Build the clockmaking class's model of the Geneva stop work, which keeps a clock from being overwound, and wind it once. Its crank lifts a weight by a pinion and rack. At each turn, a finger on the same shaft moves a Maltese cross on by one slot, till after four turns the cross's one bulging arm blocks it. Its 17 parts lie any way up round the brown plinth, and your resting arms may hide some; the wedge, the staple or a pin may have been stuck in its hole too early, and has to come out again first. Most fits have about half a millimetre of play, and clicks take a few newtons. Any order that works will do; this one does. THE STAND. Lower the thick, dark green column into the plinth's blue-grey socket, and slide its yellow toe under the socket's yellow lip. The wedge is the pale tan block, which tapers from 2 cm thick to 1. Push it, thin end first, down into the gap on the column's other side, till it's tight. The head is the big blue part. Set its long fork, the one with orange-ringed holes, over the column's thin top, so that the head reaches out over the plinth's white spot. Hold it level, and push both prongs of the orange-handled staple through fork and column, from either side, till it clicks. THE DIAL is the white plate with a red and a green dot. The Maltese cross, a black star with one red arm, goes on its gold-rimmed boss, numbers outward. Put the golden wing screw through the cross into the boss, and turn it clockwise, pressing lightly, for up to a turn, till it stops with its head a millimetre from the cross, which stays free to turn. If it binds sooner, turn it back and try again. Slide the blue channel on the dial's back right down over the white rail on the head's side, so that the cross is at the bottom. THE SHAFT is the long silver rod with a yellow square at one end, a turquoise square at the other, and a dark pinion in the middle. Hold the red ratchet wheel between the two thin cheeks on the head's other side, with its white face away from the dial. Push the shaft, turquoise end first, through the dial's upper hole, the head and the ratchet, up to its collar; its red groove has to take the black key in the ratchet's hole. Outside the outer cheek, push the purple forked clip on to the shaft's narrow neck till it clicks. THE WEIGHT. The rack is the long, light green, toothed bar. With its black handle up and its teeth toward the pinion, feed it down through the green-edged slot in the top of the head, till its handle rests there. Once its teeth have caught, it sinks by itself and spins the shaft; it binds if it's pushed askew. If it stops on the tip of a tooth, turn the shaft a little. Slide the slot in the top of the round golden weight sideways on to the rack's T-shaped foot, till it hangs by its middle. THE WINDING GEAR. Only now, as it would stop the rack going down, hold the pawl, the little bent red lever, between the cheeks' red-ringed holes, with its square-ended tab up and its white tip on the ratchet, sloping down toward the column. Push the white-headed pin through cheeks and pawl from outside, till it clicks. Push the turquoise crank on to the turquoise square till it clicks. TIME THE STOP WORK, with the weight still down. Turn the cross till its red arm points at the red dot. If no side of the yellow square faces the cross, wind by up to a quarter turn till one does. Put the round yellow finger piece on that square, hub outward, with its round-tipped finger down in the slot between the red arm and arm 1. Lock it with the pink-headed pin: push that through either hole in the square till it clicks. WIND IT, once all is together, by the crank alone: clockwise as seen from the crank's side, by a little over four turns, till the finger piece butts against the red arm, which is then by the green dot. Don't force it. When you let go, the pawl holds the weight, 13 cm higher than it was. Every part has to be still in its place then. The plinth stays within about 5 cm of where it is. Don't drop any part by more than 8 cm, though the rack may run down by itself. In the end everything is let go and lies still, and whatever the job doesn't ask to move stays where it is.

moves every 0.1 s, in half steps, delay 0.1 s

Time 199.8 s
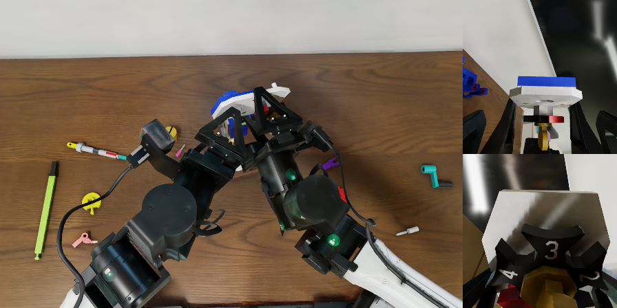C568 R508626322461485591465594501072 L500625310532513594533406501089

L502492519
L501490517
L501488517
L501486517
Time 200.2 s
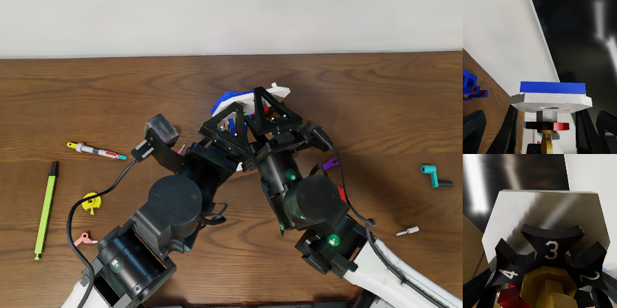C568 R508626322461485591465594501072 L501626313532514594534406502089

L503484516
L501482514506502498500
L500480516506502498500
L500480516507502499500
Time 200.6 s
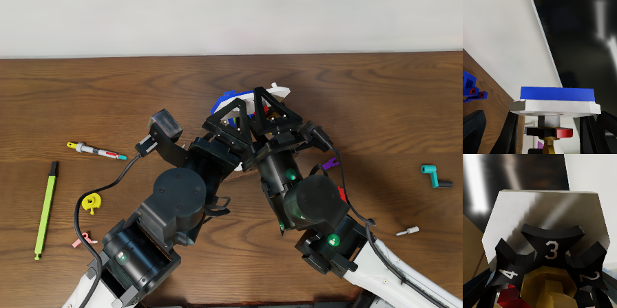C568 R508626322461485591465594501072 L502627315532514594534406502089

L501480517507502499500
L503482516
L501482517
L501482517
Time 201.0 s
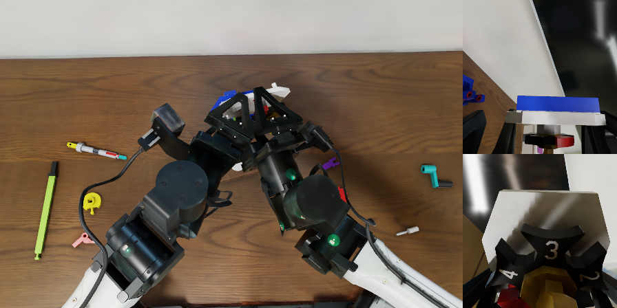C568 R508626322461485591465594501072 L503627317532514594534406502089

L499480511
L498480507
L495478504
L495478504
